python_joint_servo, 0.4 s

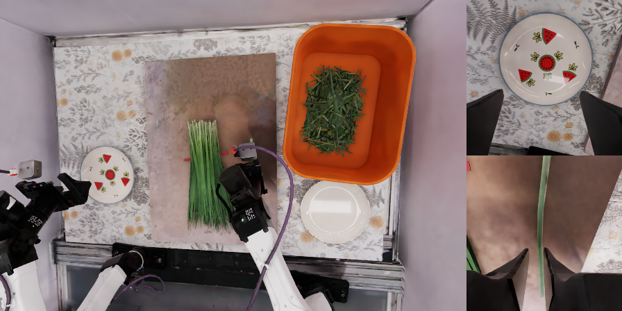R joints 36 110 80 -38 7 21, 339 -69 51, 37 10 -92, 25 -97 -1, 19. L joints 29 75 67 -49 6 10, 273 441 173, 53 16 -83, 30 -95 0, 87. Camera 477 -119 872, -10 14 -99, 9 -98 -15
right.servo_j([0.628, 1.928, 1.396, -0.661, 0.128, 0.359])
right.gripper.move(0.019)
left.servo_j([0.498, 1.303, 1.175, -0.862, 0.111, 0.170])
left.gripper.move(0.087)

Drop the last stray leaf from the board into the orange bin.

right.servo_j([0.627, 1.932, 1.381, -0.649, 0.130, 0.363])
right.gripper.move(0.020)
left.gripper.move(0.088)
